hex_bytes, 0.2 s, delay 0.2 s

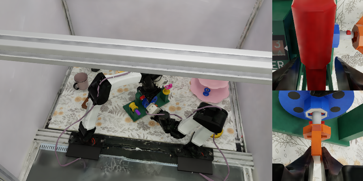R 124 1184 789, -36 27 89, 68 -58 45, 9. L 68 1144 849, 28 95 16, 55 -2 -84, 44. Camera 1262, 0 78 62, 100 0 0

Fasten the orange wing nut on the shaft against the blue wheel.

7FC7FB7FE800800800FFF8008008008008008007B5
